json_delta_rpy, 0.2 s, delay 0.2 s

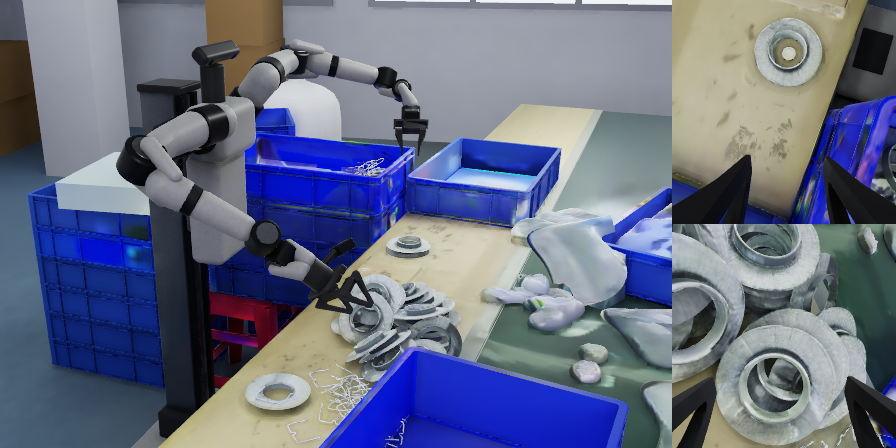R 474 -305 102, 71 29 -64, 68 -50 54, 83. L 379 457 238, 13 -45 -88, -96 -28 0, 44. Camera 921 -1651 801, -32 88 -34, 94 35 0

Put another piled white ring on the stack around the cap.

{"right": {"position": {"x": 3.0, "y": -2.5, "z": -8.0}, "rotation": {"roll": 2.1, "pitch": -0.5, "yaw": -2.6}, "grip": 1.00}, "left": {"grip": 0.50}}
